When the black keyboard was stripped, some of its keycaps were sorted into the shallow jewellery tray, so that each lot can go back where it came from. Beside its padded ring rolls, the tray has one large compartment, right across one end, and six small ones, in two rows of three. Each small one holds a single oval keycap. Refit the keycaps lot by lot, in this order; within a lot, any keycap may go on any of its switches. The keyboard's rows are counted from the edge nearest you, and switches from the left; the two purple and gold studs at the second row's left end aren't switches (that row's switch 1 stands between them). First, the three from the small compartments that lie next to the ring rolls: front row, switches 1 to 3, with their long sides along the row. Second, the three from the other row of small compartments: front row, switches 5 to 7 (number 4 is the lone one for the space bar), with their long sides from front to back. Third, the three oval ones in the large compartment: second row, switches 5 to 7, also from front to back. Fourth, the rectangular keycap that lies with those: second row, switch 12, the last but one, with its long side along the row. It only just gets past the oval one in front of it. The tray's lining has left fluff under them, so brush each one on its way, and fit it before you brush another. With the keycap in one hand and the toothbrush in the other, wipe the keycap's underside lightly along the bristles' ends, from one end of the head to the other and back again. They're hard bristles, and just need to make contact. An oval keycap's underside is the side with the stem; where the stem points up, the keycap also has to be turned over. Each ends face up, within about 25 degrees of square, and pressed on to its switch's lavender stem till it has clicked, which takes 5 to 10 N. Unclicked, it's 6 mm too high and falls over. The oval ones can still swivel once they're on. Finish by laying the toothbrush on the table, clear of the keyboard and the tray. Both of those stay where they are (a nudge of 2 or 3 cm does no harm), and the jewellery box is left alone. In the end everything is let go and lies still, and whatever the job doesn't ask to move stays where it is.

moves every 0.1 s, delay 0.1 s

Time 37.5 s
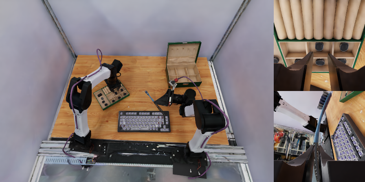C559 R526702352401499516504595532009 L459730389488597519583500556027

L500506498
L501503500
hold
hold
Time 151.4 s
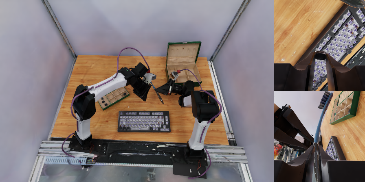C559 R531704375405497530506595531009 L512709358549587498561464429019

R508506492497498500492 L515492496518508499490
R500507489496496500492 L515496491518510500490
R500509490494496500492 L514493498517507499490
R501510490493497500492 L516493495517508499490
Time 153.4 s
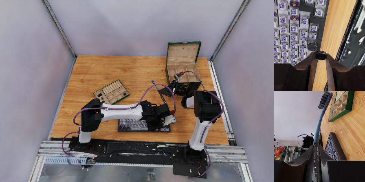C559 R535706373405498530507596527009 L522723317531595496515491402019

L514506517508498498490
L515505517508498498490
L515505516508498498490
L515503517508498497490
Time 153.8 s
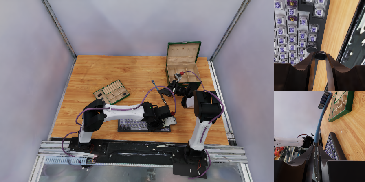C559 R535706373405498530507596528009 L522726316528596496515492401019

L515499518508498496490
L516496519508498495490
L516495519508498495490
L516495519508498495490
L516495519508498495490
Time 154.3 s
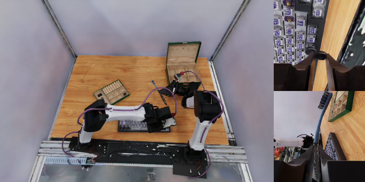C559 R535706373405498530507596528009 L522728316526596496514492401019

L515494517507498495490
L513494514505498496490
L508495509503498497490
L504497505
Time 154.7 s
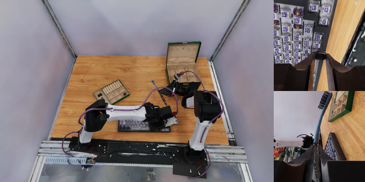C559 R535706373405498530507596528009 L525727319530595501515497401019

L500500502
L498501501
hold
hold
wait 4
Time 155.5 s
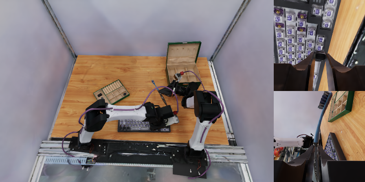C559 R535706373405498530507596528009 L526727320531595503515498401019

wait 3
L497507500499500502490
L496513500499500504490
L496516500499500503490
L497516500
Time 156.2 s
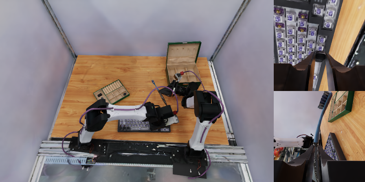C559 R535706373405498530507596528009 L526728320529596503516498401019

L495518499499501503490
L492525498499500505490
L487534497498500508490
L481540496498500511490
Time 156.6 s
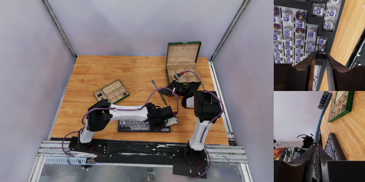C559 R535706373405498530507596528009 L525731320527596502516498401019

L476547495497500513490
L471554494497500516490
L471549494497500515490
L471549494497500515490
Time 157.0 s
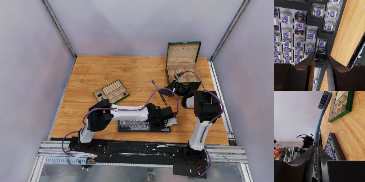C559 R535706373405498530507596528009 L525732320527596502516498401019

L481533496498501510490
L490517498499501505490
L495508499500500502490
L499500500500500499490
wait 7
L499501500
hold
hold
hold
L499502500
hold
hold
hold
hold
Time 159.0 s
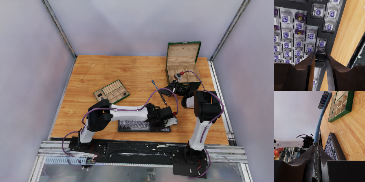C559 R535706373405498530507596528009 L525732320527596502516498401019

hold
L499499500500500501514
L499497500500500501510
L499494500500500501509
L499491499
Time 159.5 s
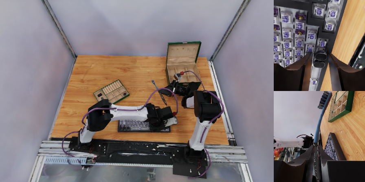C559 R535706373405498530507596528009 L525732320527596502516498401029

L497477502500498501500
L495463505500496501500
L489462514500488500500
L485463523500480499500
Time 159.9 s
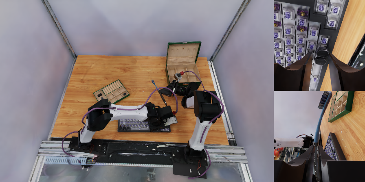C559 R535706373405498530507596528009 L524731321525597502517497402029

L478471529500474499500
L474477531501471500500
L472483529500471501500
L472487527500471501500
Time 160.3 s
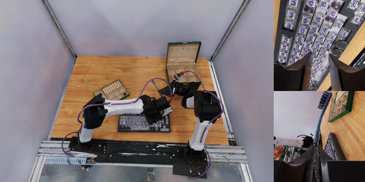C559 R535706373405498530507596528009 L519726331526596507539496408029

L473487527500471501500
L473486528501471500500
L475484528501470500500
L475484528501470500500
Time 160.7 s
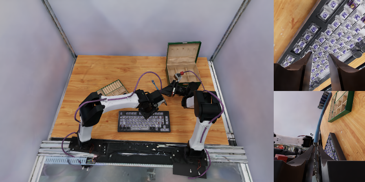C559 R535706373405498530507596528009 L511727340521597512563496423029

L475484528501470500500
L473486528501471501500
L472486527501471501500
L472486527501471502500
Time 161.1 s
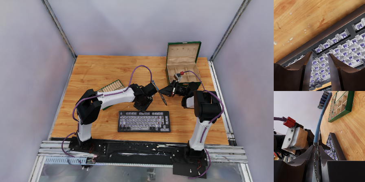C559 R535706373405498530507596528009 L505726350517597517583496444029

L472486527501471502500
L472486527501470502500
L473486528501470502500
L474486528502470502500
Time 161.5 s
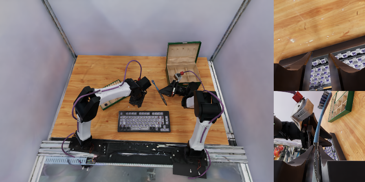C559 R535706373405498530507596528009 L497726359510597520595497469029

L476485529502471502500
L477486530502471502500
L478487531501471502500
L476491531500470503500
